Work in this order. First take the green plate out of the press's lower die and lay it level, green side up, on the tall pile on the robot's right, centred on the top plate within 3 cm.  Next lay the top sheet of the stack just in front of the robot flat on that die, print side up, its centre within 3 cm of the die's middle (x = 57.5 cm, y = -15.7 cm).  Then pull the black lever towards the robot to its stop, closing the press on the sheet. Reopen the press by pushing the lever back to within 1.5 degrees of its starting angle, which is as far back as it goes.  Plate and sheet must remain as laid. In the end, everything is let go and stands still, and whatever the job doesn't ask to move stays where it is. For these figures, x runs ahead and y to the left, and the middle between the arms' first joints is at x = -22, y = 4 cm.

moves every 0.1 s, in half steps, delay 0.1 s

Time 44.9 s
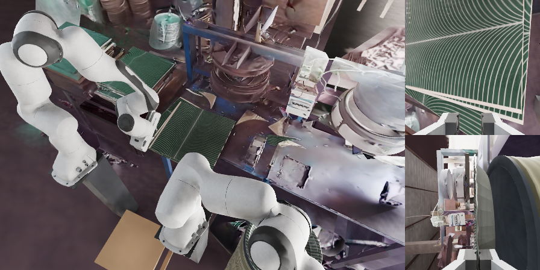C556 R559756261543506590497600494002e544660282 L434755424519588543464547419020e369613415

R501524496496498502520
R500522497496500502518
R500524497
R498522499
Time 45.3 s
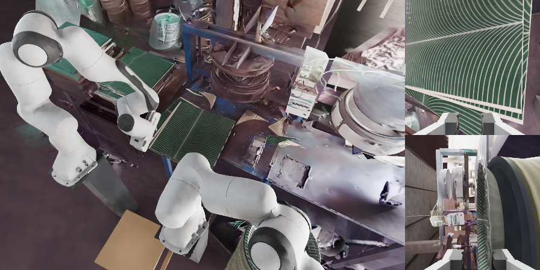C556 R559757261543508590497600493020e544662282 L434755424519588543464547419020e369613415

R500516500
R500510500
hold
R500506500503498497500 L489510491511500494500
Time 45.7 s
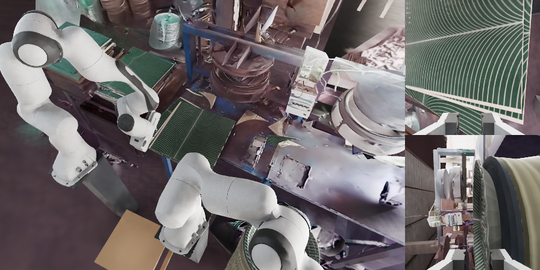C556 R559759261542508590496600493020e544663281 L434755424519588543464547419020e369613414

R500510500507500495500 L479522481522500490500
R498514499510500495500 L470532468530500484500
R497518500512500495500 L467540455531502482500
R494512489512500495500 L470544449531502482500
